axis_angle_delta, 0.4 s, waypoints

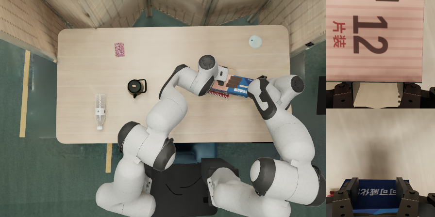R 503 -396 113, 7 17 -98, -97 25 -2, 45. L 559 -177 83, -7 -24 -97, -97 24 1, 45. Camera 334 83 1365, 6 0 -100, -1 -100 -1

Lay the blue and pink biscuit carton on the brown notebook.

right position: 4.3 7.2 -1.2; rotation: 0.78 0.62 0.06 2.2; gripper: 4.5
left position: 2.9 1.1 1.5; rotation: -0.99 0.03 -0.15 3.0
